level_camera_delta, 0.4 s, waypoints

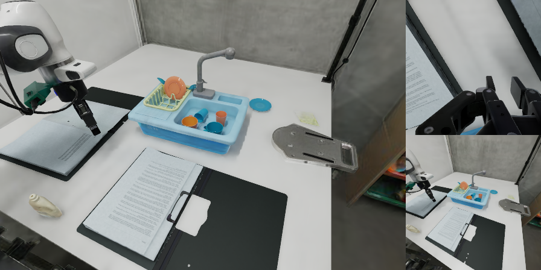R -342 443 496, 16 98 -11, -59 19 78, 27. Camera 559, 0 69 73, 100 0 0

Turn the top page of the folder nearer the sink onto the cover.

R572550369488442497501
